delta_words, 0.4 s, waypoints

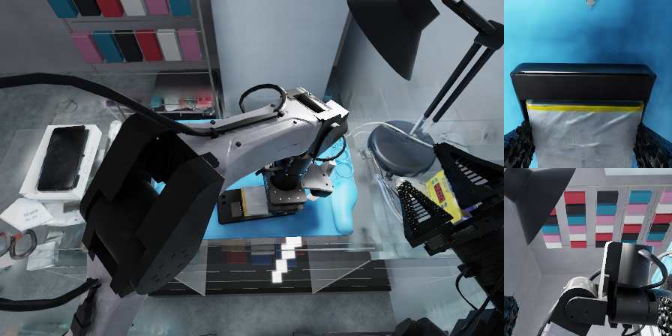R 215 322 170, -39 0 92, -2 100 -1, 94. L 40 550 235, -15 99 -3, 14 -1 -99, 65. Camera 572, -1 87 49, 100 1 0

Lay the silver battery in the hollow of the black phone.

R right 0 tipaway 0 open 1 L right 5 up 2 away 2 tipright 1 close 6
